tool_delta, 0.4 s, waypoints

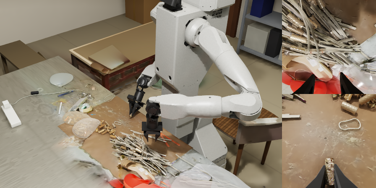R -58 1281 1654, -37 73 -58, -85 -1 53, 13. L 55 1152 1273, 0 100 0, 100 0 -1, 36. Camera 1312, 0 56 83, 100 0 0

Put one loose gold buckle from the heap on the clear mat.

R490498510501500501487 L500500500500500500501
